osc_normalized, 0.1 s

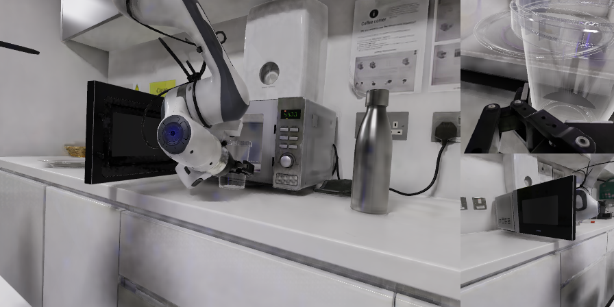R 630 -1 45, 93 25 -28, 27 -96 0, 88. Camera -28 -469 131, 80 59 -4, 60 -80 5

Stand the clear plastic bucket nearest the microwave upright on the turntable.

[0.000, -0.002, 0.001, 0.000, 0.000, 0.000, -1.00]
